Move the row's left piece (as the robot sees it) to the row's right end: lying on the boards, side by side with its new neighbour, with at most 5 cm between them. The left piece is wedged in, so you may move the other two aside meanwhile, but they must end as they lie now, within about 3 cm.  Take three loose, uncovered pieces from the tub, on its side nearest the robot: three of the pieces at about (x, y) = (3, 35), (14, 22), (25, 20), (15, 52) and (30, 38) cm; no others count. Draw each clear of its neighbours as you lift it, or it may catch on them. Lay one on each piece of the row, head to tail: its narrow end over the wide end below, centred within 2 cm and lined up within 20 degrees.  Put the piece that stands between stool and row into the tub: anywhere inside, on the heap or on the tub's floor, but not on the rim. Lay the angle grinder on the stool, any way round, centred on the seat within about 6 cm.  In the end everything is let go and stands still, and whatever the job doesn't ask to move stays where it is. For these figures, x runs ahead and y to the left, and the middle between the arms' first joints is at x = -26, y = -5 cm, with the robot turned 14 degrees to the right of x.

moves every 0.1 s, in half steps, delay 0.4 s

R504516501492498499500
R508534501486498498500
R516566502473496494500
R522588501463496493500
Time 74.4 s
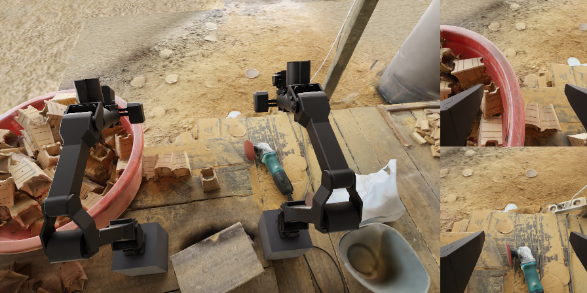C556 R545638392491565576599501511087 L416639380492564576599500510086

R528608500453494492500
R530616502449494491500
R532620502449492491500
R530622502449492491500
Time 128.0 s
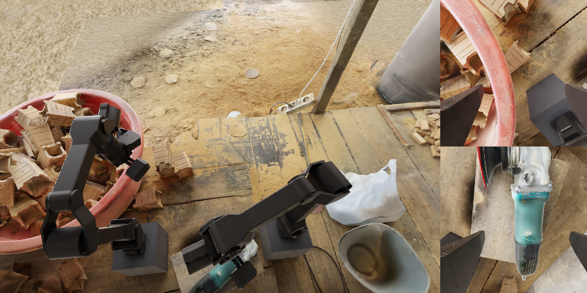C556 R502690278502600500561499421086 L422667342500599511584506447086

L539616507489534507500
L527622508489530509500
L501616504486526516500
L480608501485522524500
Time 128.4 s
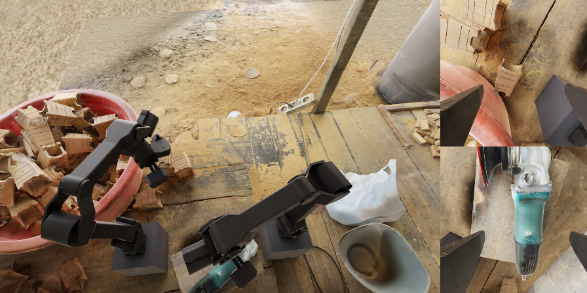C556 R502690278502600500561499421086 L440681346501600507553505416086

L451596501485518534500
L432590499486514543500
L423580500488512545500
L421574499486510545500
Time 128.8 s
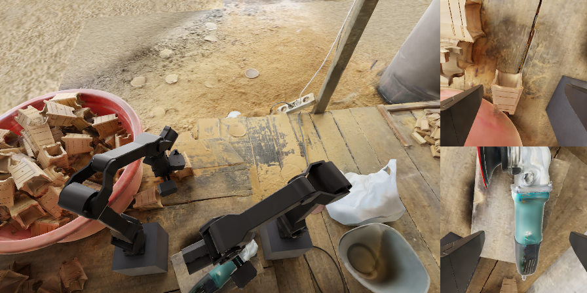C556 R502690278502600500561499421086 L444704347494600498536500407086

L441552500488508529500
L460536501492504517500
L482516500497502506500
L494506499
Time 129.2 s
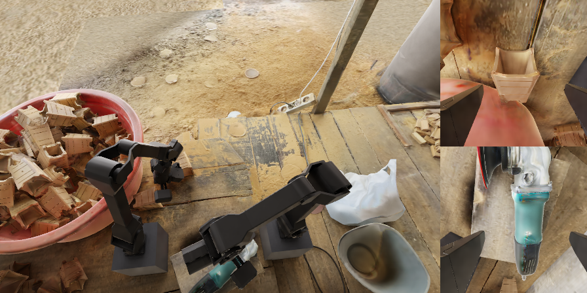C556 R502690278502600500561499421086 L433720347470595492527500404086

hold
hold
hold
L492516497502500498500
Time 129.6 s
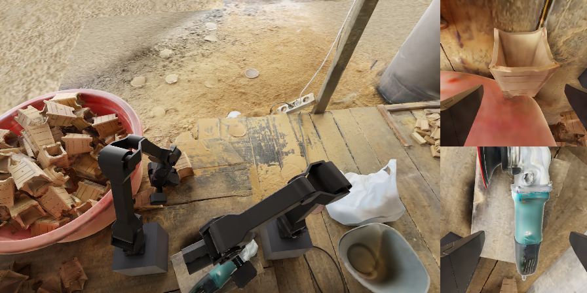C556 R502690278502600500561499421086 L423728347455589488523498403086

L487532494505500495500
L481540493505500493500
L481542493503500494500
L483540494
L486536496
L486528496
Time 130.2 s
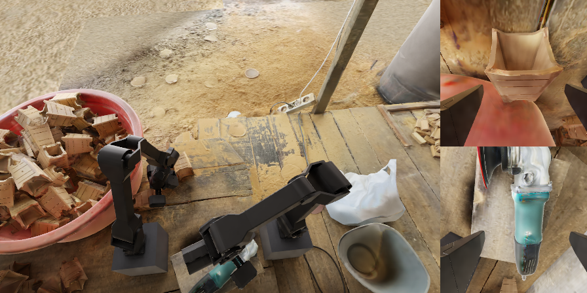C556 R502690278502600500561499421086 L422732347457590490523500403086

L486526496
L494516499
L498506500
hold
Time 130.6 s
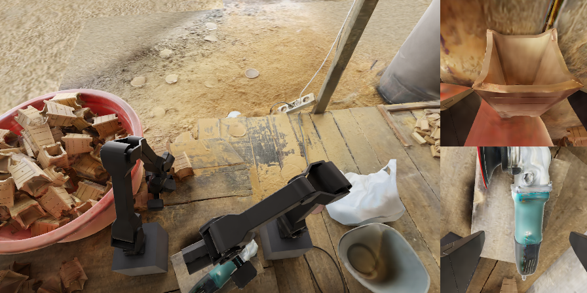C556 R502690278502600500561499421086 L419739345459591490523500403086

hold
hold
hold
L500500500500500500460
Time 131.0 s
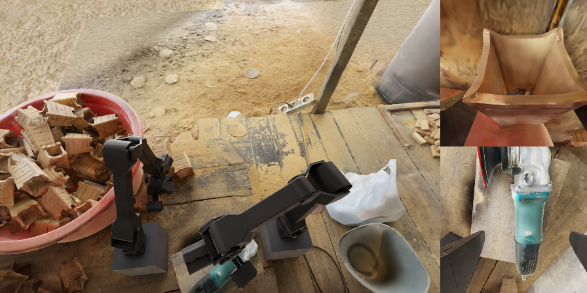C556 R502690278502600500561499421086 L417742345459591491523500403086

L500500500500500500460
L500500498500500500460
L500500498500500500460
L500500500500500500460
L500500500500500500460
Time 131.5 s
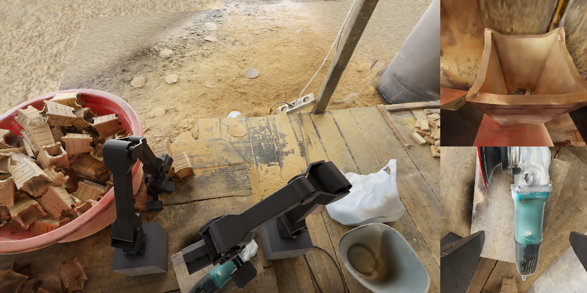C556 R502690278502600500561499421086 L417742345459591490523500403071

L514488502
L527474506
L549460513502510500490
L563452513502518500490
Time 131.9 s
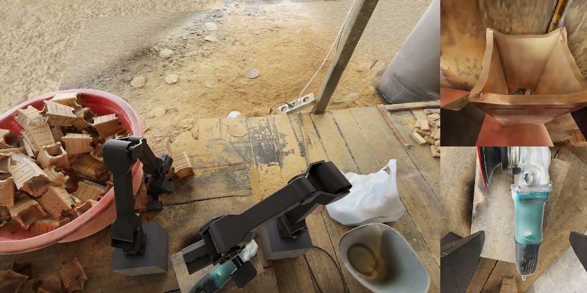C556 R502690278502600500561499421086 L417742345459591490523500403069

L583440513502536500490
L597432517502548500490
L604432524502552500490
L605434532502552500490
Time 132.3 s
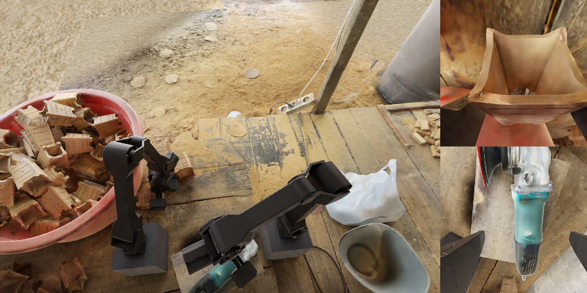C556 R502690278502600500561499421086 L424736347459591492519500402069

L603440542500552498490
L602446552499552496490
L598452564499554496490
L600456570501554496490
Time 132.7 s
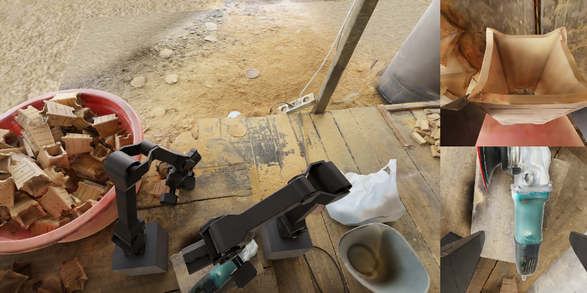C556 R502690278502600500561499421086 L441725350458591505492501400069

L595464573501554496490
L591466573502554498490
L567488572504552501490
L547508569506550501490
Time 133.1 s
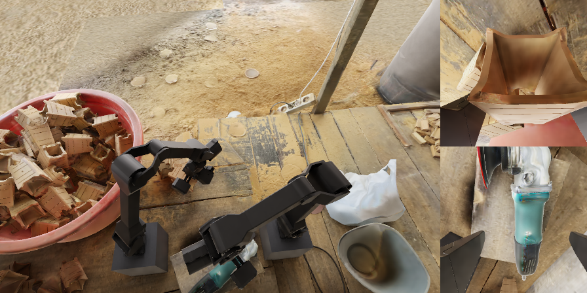C556 R502690278502600500561499421086 L464713361465592520453501412069

L517536569507548505490
L499550568509546507490
L483566564509542507490
L477572564509540507490
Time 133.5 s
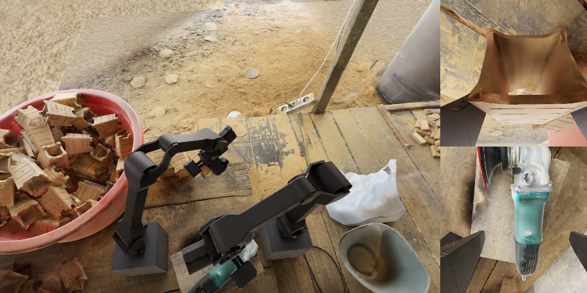C556 R502690278502600500561499421086 L480709376476592532424503435069

L482568544505530505490
L488560527502518502490
L497548510500508500490
L499542504
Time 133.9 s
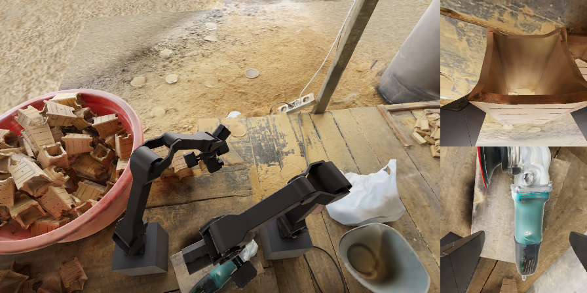C556 R502690278502600500561499421086 L480718387483589542409502458069

L500524500
L500508500
hold
hold
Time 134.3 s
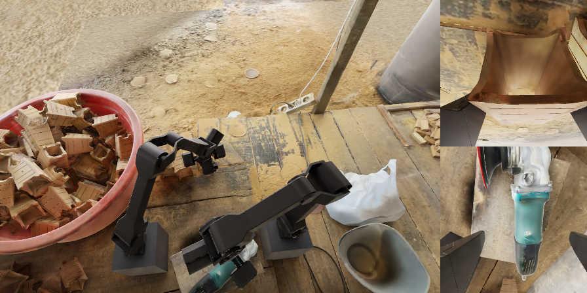C556 R502690278502600500561499421086 L477731394488588546404502472069

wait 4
L502502500
L504506501
L506506503500500498490
L504508501
L502508500
L500510500
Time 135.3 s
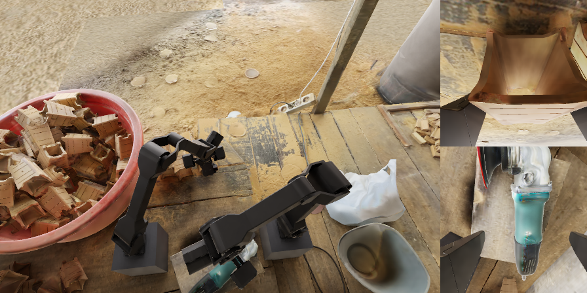C556 R502690278502600500561499421086 L477734393488588546404502473069

L498510500
L500510500
L500510500
L500512500
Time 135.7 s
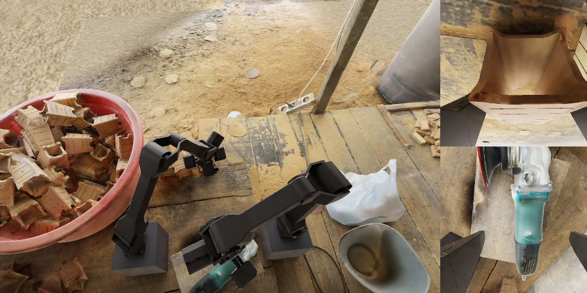C556 R502690278502600500561499421086 L478736394489588546404502473069

L500500500
L500500500
L498504498
hold
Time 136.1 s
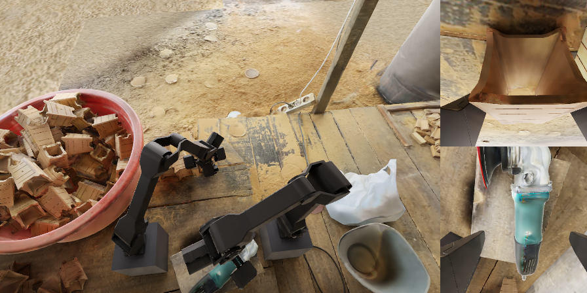C556 R502690278502600500561499421086 L478737394489588546404503473069

hold
L500504500500500500518
L498504500500500500518
L500502498500500500518
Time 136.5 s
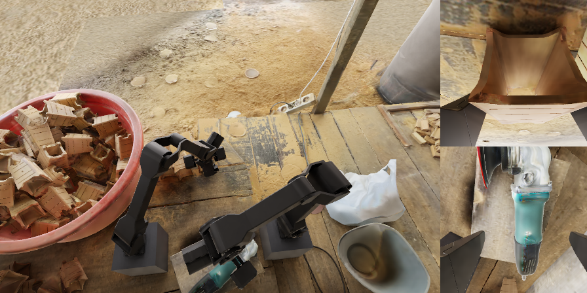C556 R502690278502600500561499421086 L478737394489588546404503473069

hold
hold
hold
hold
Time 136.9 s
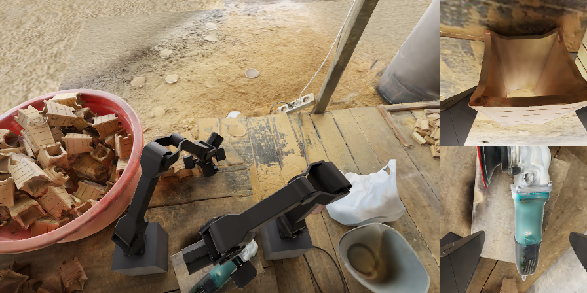C556 R502690278502600500561499421086 L477737394489588546404503472086

hold
L501482490
L502466482
L506442471
L507428461
L490410466493492495500
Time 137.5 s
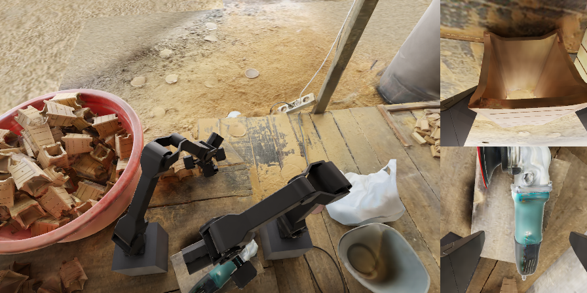C556 R502690278502600500561499421086 L477737394489588546404502473086

L469400474485486492500
L449388487480478487500
L439388488474474484500
L434384495474472482500
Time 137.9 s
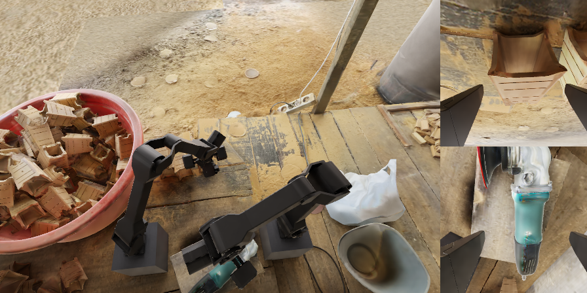C556 R502690278502600500561499421086 L478725388489588546404503472086

L432384493472472484500
L431390491474472484500
L427396490478470485500
L415414488484466488500
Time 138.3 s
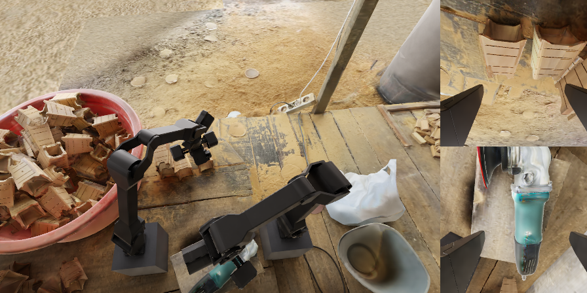C556 R502690278502600500561499421086 L470706385490594533409505459086

L407426485485464488500
L395448482493462491500
L386462479497458495500
L378476475500454498500
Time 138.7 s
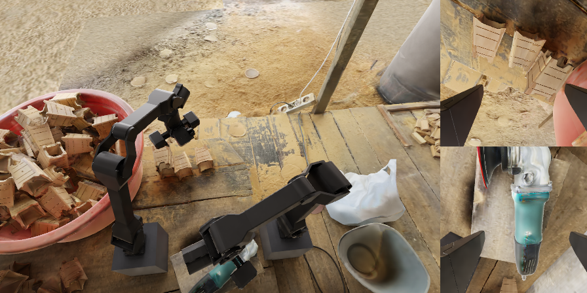C556 R502690278502600500561499421086 L454682384497599513421505438086

L372484475502452498500
L370486474504452499500
L370486476504454501500
L370486476504454501500
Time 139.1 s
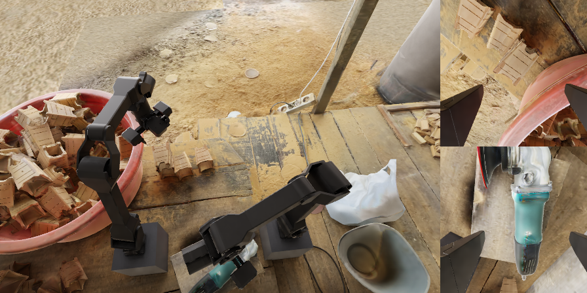C556 R502690278502600500561499421086 L432671380499600507442505419086

L370484476504452501500
L377496483512456504500
L382508492519460509500
L394532508534468521500
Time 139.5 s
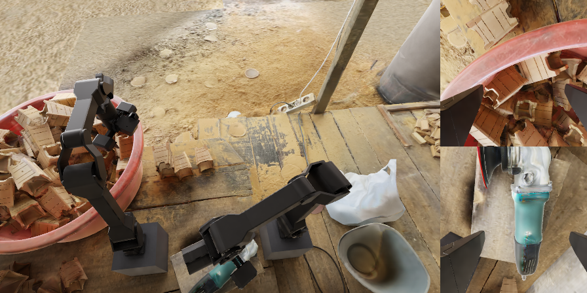C556 R502690278502600500561499421086 L406668376496600509472508404086

L402548521544472530500
L413564535553478539500
L416574539557480544500
L424572538555482544500
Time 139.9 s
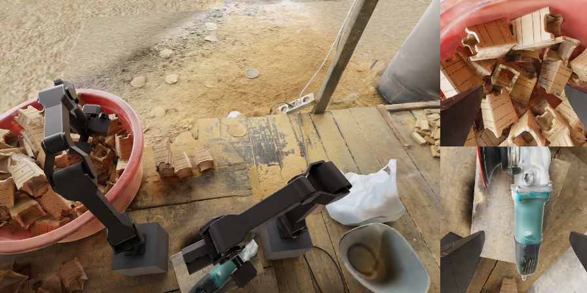C556 R502690278502600500561499421086 L381669373489598517500517401086

L431564533551484539500
L452542524536488529500
L470530516524492517500
L485512508511496508500
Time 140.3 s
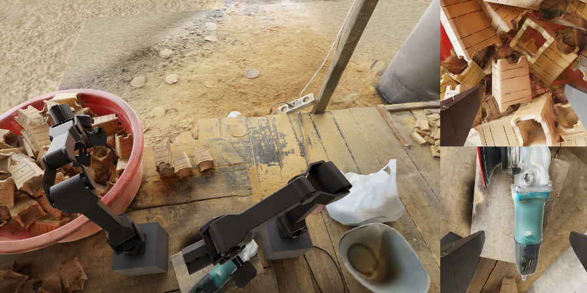C556 R502690278502600500561499421086 L364682379459579546505552415086

L496506501
hold
hold
hold
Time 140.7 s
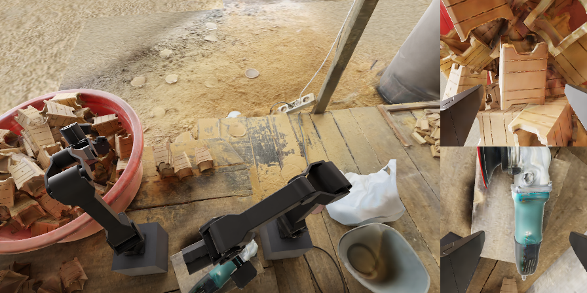C556 R502690278502600500561499421086 L355690384443558558500570429086

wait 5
L490514511
L483526522
L478532529
L474532529
L476528527
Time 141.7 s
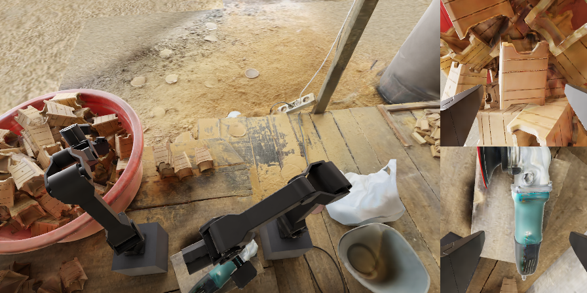C556 R502690278502600500561499421086 L354691384442558558500571429086

L479524523
L481518520
L483516518
L490508511
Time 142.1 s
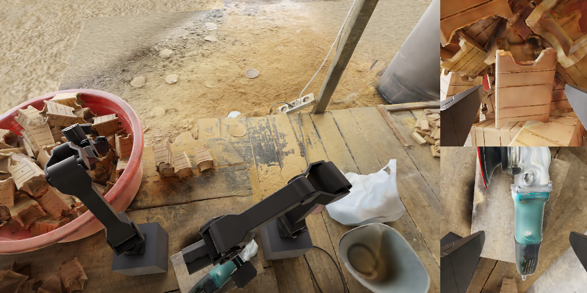C556 R502690278502600500561499421086 L350697389442558558500571430086

L497504504
hold
hold
L500500500500500500460
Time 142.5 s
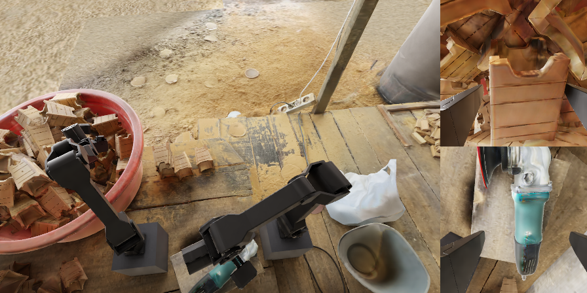C556 R502690278502600500561499421086 L346701393442558558500571430086

L500500500500500500460
L500500500500500500460
L500504498500500500460
L500502498500500500460
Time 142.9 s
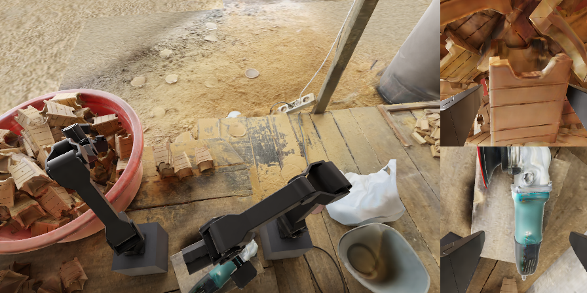C556 R502690278502600500561499421086 L346701393442558558500571430086

L500502500500500500460
L508492503
L513480508
L521464511
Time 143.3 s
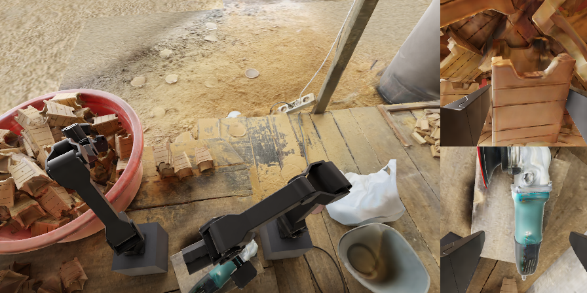C556 R502690278502600500561499421086 L346701393442557558500571430067

L523450511
L531434506496504497490
L538422501489508492490
L558408492470518480490
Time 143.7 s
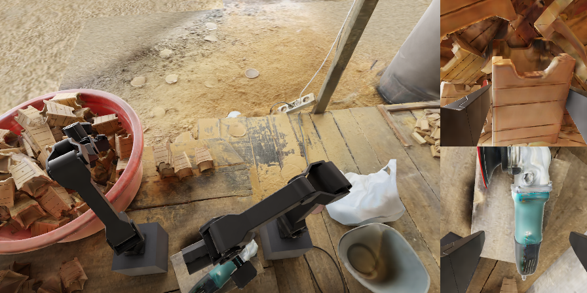C556 R502690278502600500561499421086 L348699394443558558500571429067

L571398483458526470490
L580394478450532467490
L586398479450532467490
L597414485459536474490
